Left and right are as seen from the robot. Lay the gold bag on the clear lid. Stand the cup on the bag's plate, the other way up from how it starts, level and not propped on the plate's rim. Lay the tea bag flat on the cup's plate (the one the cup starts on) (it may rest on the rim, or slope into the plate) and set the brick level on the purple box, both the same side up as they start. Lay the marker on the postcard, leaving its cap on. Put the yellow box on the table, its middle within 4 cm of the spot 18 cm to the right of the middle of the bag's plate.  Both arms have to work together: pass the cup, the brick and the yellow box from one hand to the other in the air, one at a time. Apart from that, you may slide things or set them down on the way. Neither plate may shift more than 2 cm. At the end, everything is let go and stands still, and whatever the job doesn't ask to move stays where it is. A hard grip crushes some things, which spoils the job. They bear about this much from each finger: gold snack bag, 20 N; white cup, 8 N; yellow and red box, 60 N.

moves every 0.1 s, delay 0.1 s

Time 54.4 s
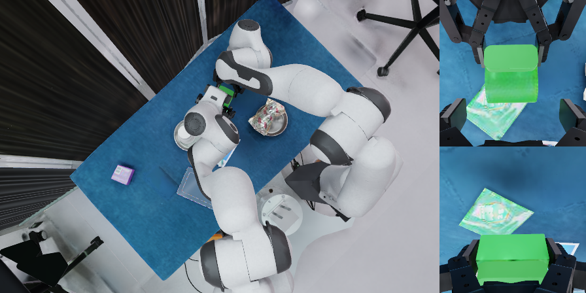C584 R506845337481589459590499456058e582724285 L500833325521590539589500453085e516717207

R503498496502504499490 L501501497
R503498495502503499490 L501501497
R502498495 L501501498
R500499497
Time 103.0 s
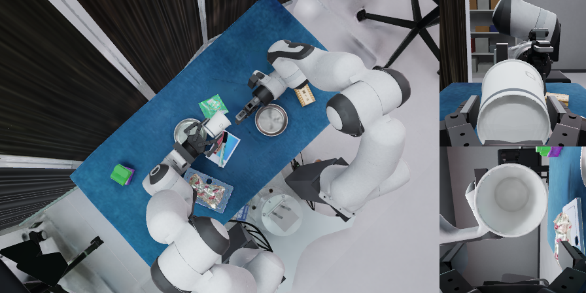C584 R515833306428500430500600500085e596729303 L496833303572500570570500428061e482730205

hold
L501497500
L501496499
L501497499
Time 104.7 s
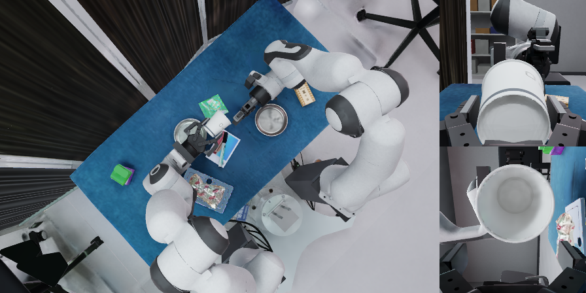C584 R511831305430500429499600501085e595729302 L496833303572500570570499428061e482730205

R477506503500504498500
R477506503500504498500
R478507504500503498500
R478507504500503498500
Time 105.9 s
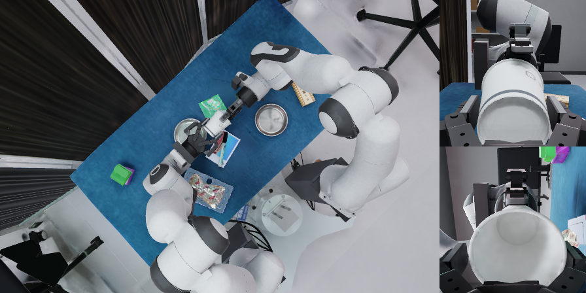C584 R499831304430500429499600501085e591731303 L496833303572500570570499428061e482730205

R492506505500504498500
R493505505500503499500
R493505504500503499500
R493505504500503499500
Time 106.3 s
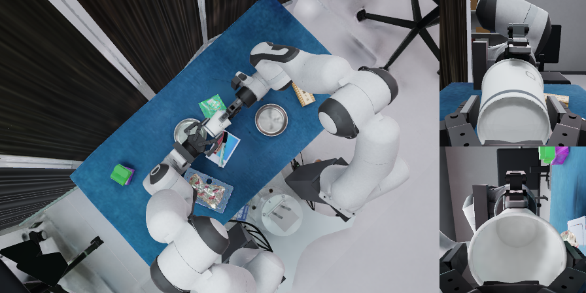C584 R499832304429500429500600501085e590731303 L496833303572500570570499428061e482730205

R493505503500503499500
R495503502
R497502501
hold
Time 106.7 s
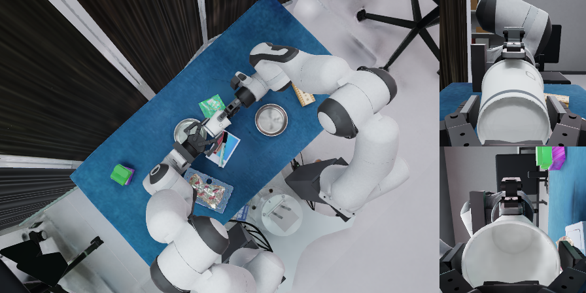C584 R497833305428501431500600501085e590732303 L496833304572500570570500428061e482730205

hold
hold
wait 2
R501500500500500500487
R501500500500500500487 L500500499
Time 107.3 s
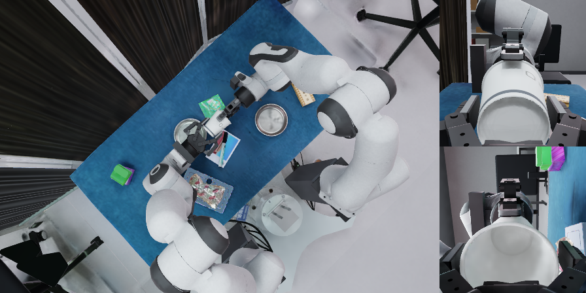C584 R497833305428501431500600501084e590732303 L496833304572500570570500428061e482730205

R501499500500500500488
hold
hold
hold
L500500499500500500524
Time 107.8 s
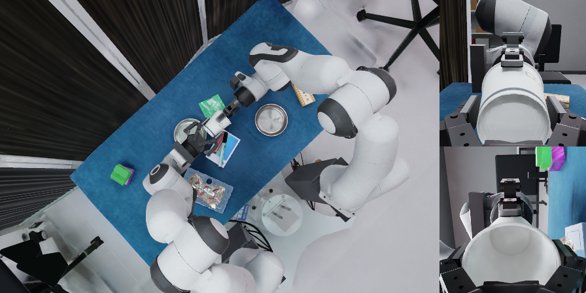C584 R497833305428501431500600501072e590732303 L496833304572500570570500428061e482730205

L500500499500500500524
L500500499500500500522
L500500499500500500510
L499500498
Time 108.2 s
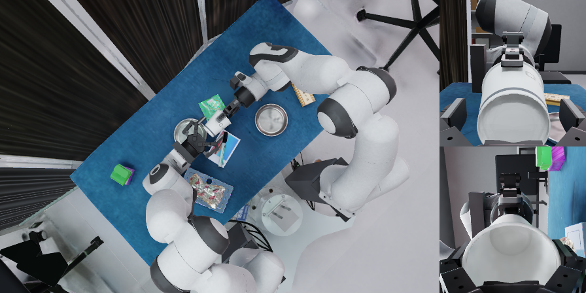C584 R497833305428501431500600501072e590732303 L496833304572500570570500428085e482730205

L498500497
R503499502501500499500 L494500493
R505499503501500498500 L491500489
R515500508506500494500 L484499482
R524500513510500490500 L478498475
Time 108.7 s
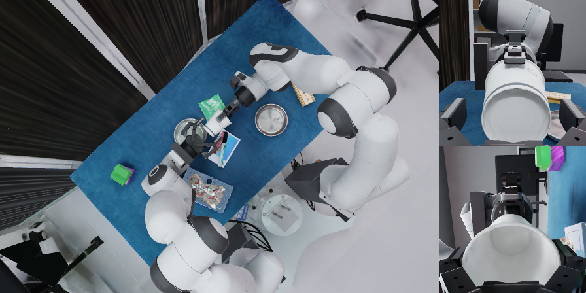C584 R497833306427502432502600501072e590731302 L493834303570501571571500430085e482730204

R537500516517499484500 L472499471497503504500
R550499514522497480500 L467501470494505508500
R556498509527496476500 L467504485488507517500
R557497504529496474500 L470507501483509524500
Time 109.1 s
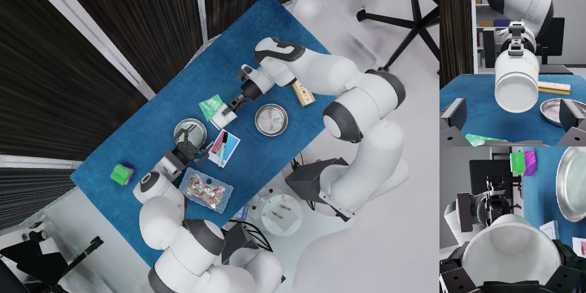C584 R507836314428525435518597518072e594724295 L484836295571508570570503429085e482729203

R555499497529496473500 L480514526477511530460
R553501493529496473500 L490520545473513534460
R552504491529496473500 L500531559472515534463
R553507491529495473500 L504541566472515532478
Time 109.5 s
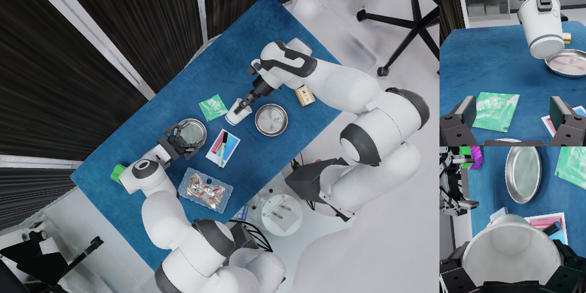C584 R520837317441560446542580543072e601714280 L478842304569546556561507421053e488728206

R553509492529495473500 L502552560476513527491
R552510493528495473500 L497563554479511522500
R551513493528495473500 L491566539484508515500
R550515493528495473500 L487564528488506511500
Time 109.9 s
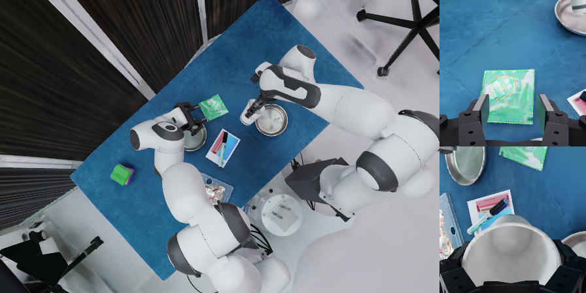C584 R534840317463586464559552562072e607709266 L483853321559573535548504412045e494733218

R548520493528495474500 L486550518492503506500
R547524494527495475500 L486535511494502504500
R541526495523495479500 L488519507496501503500
R536526496519496482500 L490509504496500502500
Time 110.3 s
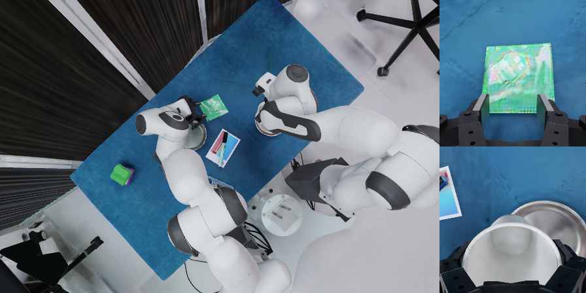C584 R546847316488599488567517572072e609707258 L481865325556577530545502411045e493741226

R527520499513496487500 L493504503497500502500
R521515502509497492500 L495503502497500502500
R513509503506497495500 L496504501496500501500
R509506504504497497500 L497505500496500501500
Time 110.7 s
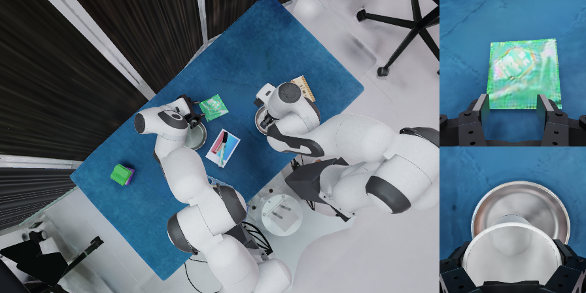C584 R552852315498600498567503574072e609707257 L480865325556578530545502411045e492742226

R506505503503497498500 L497504501497500501500
R504504502502497498500 L498504502
R504504501502496498500 L499504501
R504504501502496498500 L500503501
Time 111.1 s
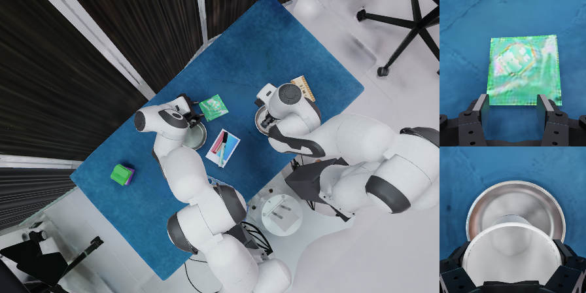C584 R552852316499600499567502574072e609707257 L479866325555579528545500411045e492743227

R504504501501497499500
R503504500
R502503500
L500498499
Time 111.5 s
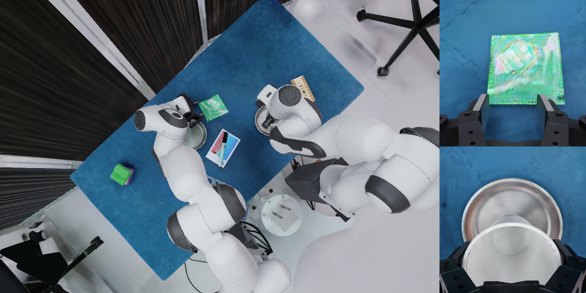C584 R553853316500600500566500575072e609707257 L479867326555579528545500411045e492744227

L500498499
hold
hold
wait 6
R499500501
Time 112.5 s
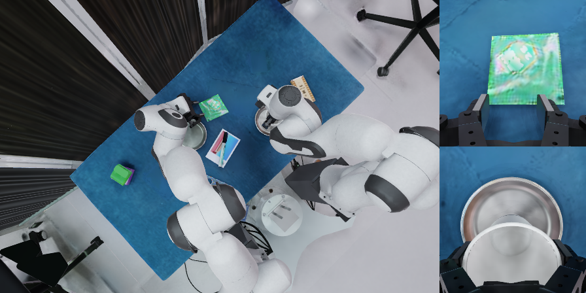C584 R553853315500600500565500576072e609707258 L479866326555579527545500411045e492744227

R498502501
R497506501
R497510501
R497515501
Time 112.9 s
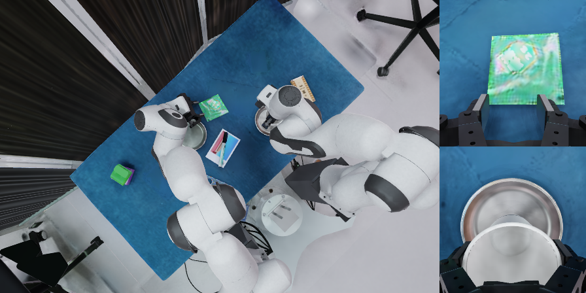C584 R553854316499600500565500576072e608707259 L479866326555579527545500411045e492744227

R497518501
R497519501
R497518501
R497514501
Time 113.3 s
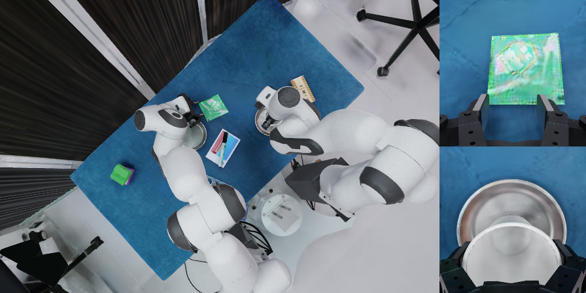C584 R553858316499600500563500577072e606708263 L479866326555579527545500411045e492744227

R497510501500503499500
R497505501500503499500
R497502501501503499500
R498501500500503499513
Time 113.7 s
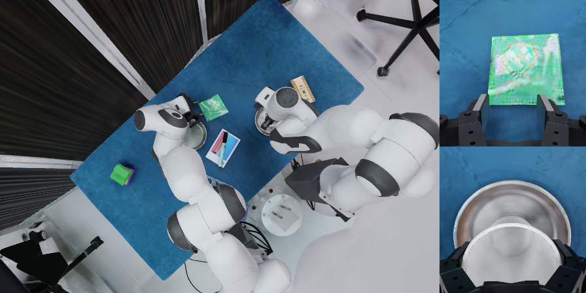C584 R552861316500600500563500577072e604709266 L479866326555579528545500411045e492744227

R499502500500503499513
R499502500500503500512
R499501500
R499498500
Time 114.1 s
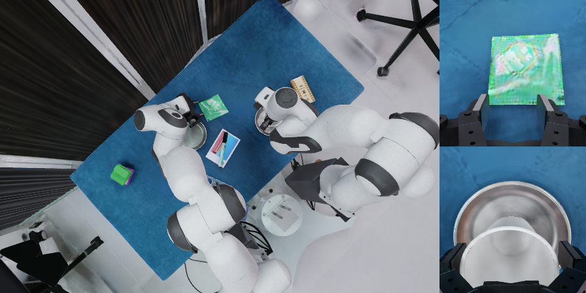C584 R552861316500600500565500576085e604709267 L479866326555579528545500411045e492744227

R499494500
R500486500
R500479499
R499467499
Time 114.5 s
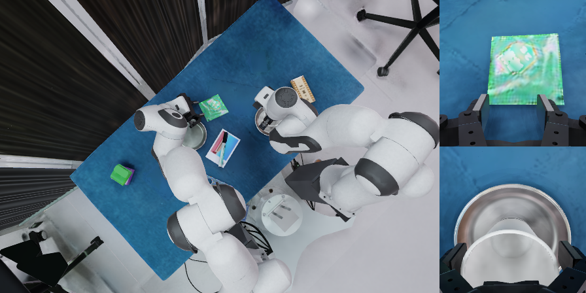C584 R552860317500600500565500576085e604709266 L479866325555579527545500411045e492744227

R498456499500502500500
R484451503499507502500
R471451505499511503500
R450464510498518505500
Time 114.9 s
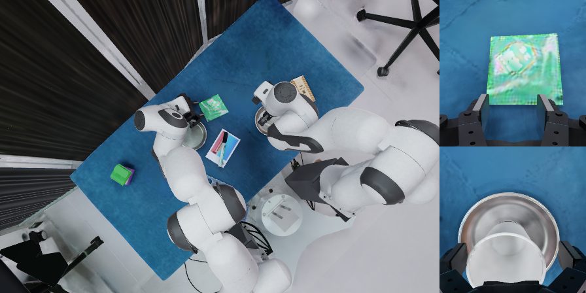C584 R549850321500600501569499572085e606708262 L479866325555579527545500411045e492744227

R434477514497524507500
R422496518495528508477
R416512521492529508477
R414528524491529508479
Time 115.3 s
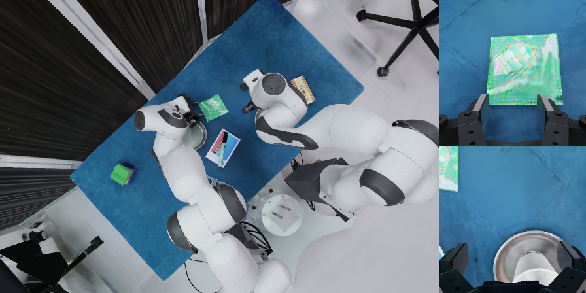C584 R530843327493600504585504552068e603710266 L479866325555579527545500411045e492743227

R414538527491529508494
R420545527492526507500
R428548527494523506500
R442544522496518504500
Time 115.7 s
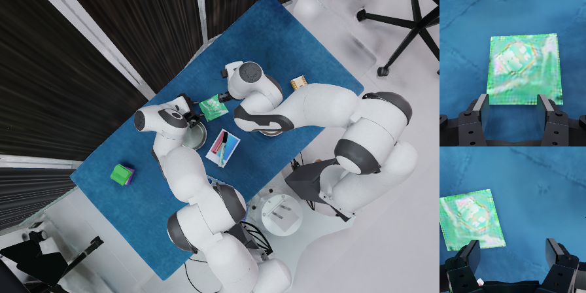C584 R508855335485599499596515524062e590719283 L479866325555579527545499411045e492743227

R454538518497514503500
R468524511499508502500
R478512507500505501500
R486501504
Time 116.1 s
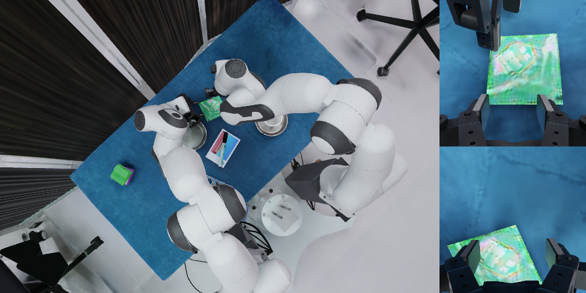C584 R497867339483598497598517512062e581729293 L479866325555579527545499411045e492743227

R491494502
R494491500
R496491499
R496492498
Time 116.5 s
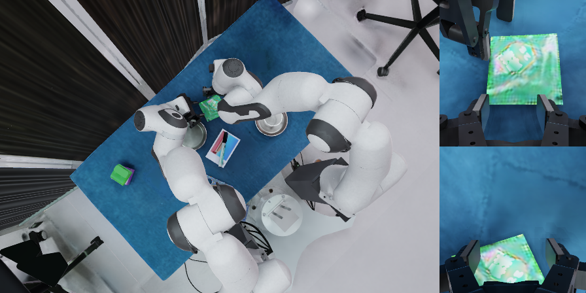C584 R496868340482598497598518510062e579731294 L479866325555579527545499411045e492743227

R497492498
R499493498
R501494498
R503495499
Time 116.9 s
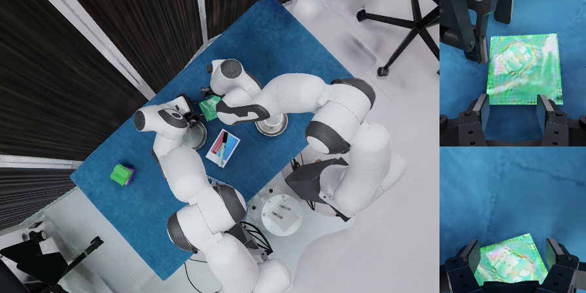C584 R494867340482598498598518511062e579731293 L479866325555579527545499411045e492743227

R504497499
R505499498
R505500497
R504501496
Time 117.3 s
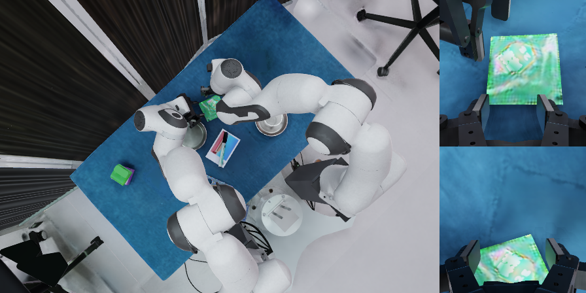C584 R495866341482598499598518511062e579730293 L479866325555579527545499411045e492743227

R503500497
hold
hold
hold
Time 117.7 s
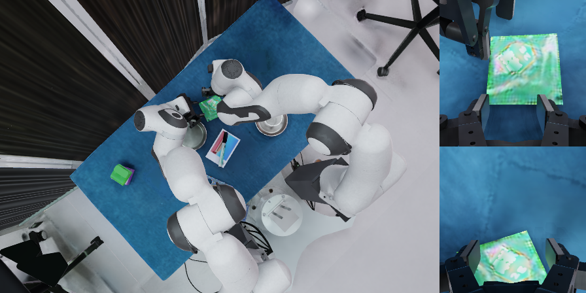C584 R495866340483599499598517511062e579730292 L479866325555579527545500411045e492743227

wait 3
R499501500 L501501500
R499502500 L501502501
R499504500 L501504501
R498506499 L502506501
R498509499 L502508502
R498511499 L502510503
R497512500 L502511503
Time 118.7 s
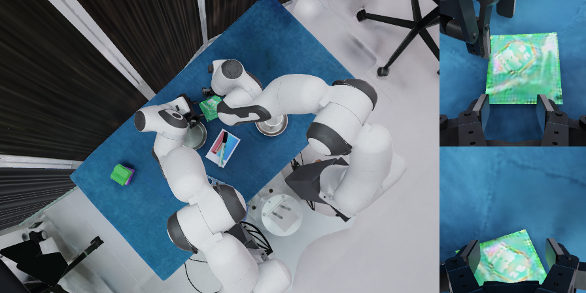C584 R496866339483599498598517511062e579730292 L479867325555579527545499411045e492744227

R496513500 L501512504
R495512501 L501513504
R494512502 L501513504
R494512503 L500512505
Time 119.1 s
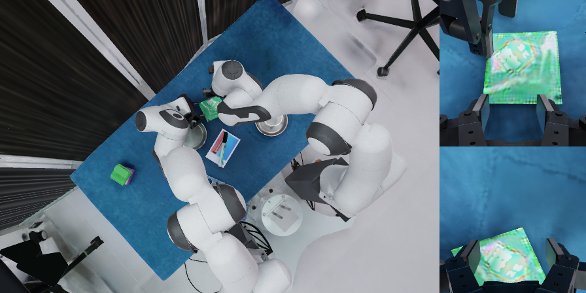C584 R497867339484599498598516511062e579730292 L480868325555579527546499411045e492744227

R493511503 L500511505
R493511503 L500510505
R493510504 L500509506
R492510504 L500509506
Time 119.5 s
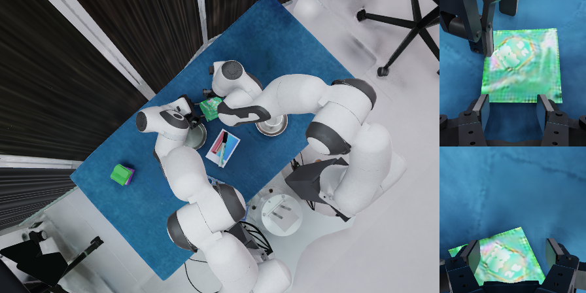C584 R497868338484599497598516511062e579730293 L480869324555579527546499411045e492744227

R492509504 L500508506
R492509504 L500508506
R493508504 L500508506
R493506504 L499507506
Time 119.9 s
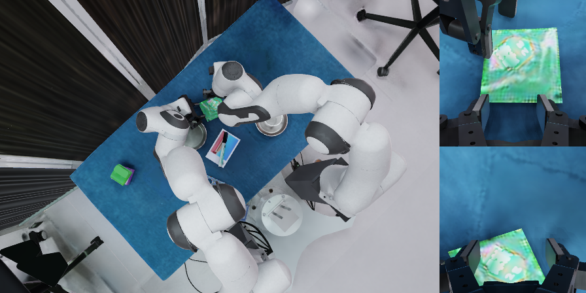C584 R496870339483599498598517511062e578731293 L480870324555579527546499411045e492745228

R494503503 L499505506
R496500502 L498503506
R498499501 L499502505
L499502503
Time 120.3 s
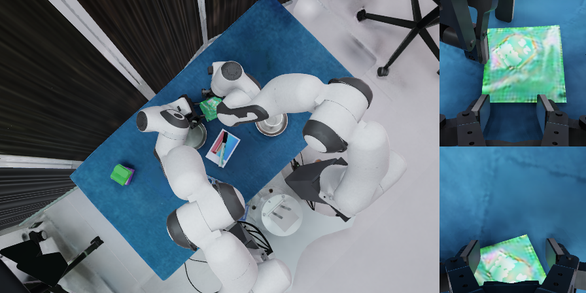C584 R495870339482598498598518511062e577733294 L480870325555579527545500411045e491746228

L500502502
R502500500 L500502501
R502500500 L501502501
R502499500 L501502501
L500502501
L500502501
L501502501
L501502501
L501502501
L501502501
R501499500500499500467 L501502501
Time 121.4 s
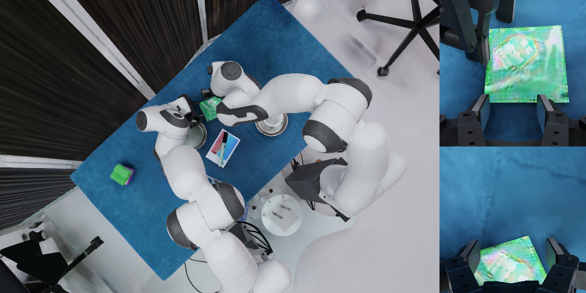C584 R495871340482598498598518511062e577733294 L480870326555579527545500411045e491746228

R501500500500499500467 L501502501
R501499499500500500469 L501502501
R501498498500500500484 L501502501
R499499496 L501502501
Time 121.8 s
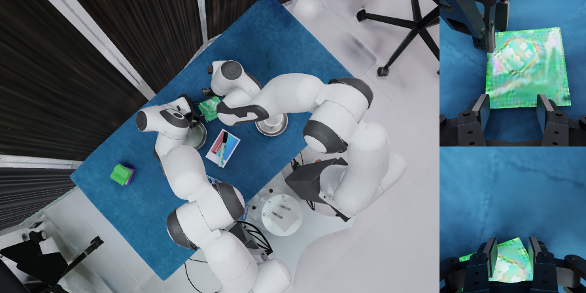C584 R495870340483599499598517511029e578732294 L479870326555579527545500411045e491746228

R497499495 L501502501
R496498495 L501502501
R495497494 L501502501
R495495494 L501502501
R494492494 L501502501
R494490493498500501500 L501502501
R493487493497500502500 L501502501
R493485493495500503500 L501502501
R492484493492501505500 L501502501
R492483493488501507500 L501502500
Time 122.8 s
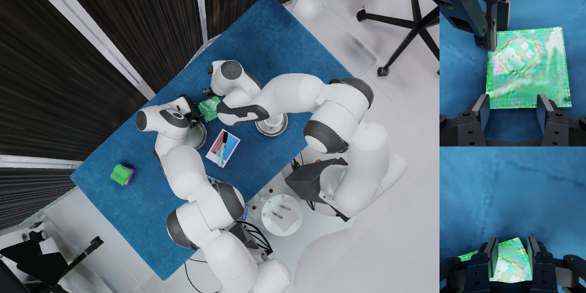C584 R495869340483598498598518511029e579732295 L479870326555579527545500411045e491746228

R492484493485501509500 L502502500
R491485493483499511500 L502502500
R490486493482498512500 L502502500
R489488493480495513500 L502502500
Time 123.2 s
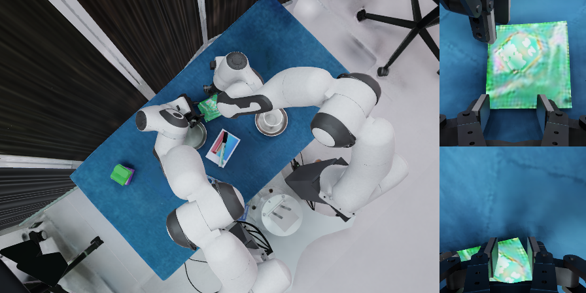C584 R495865340476596487596525508029e584732299 L479870326555579527545500411045e491746228

R488490493479493514500 L502502499
R487491494478489516500 L502502499
R486491496479487517500 L502502499
R484491497481484518500 L502502499
